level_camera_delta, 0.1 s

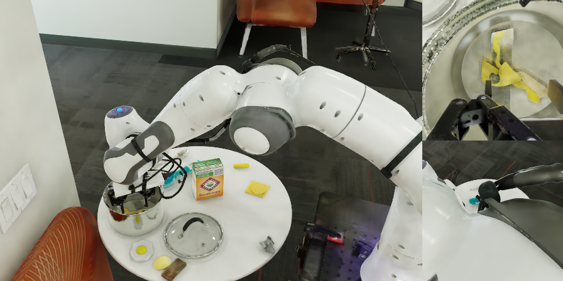R -232 935 933, 1 100 0, -92 1 -38, 67. Camera 973, 0 59 81, 100 0 0

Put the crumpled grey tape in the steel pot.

R500498500500500500501
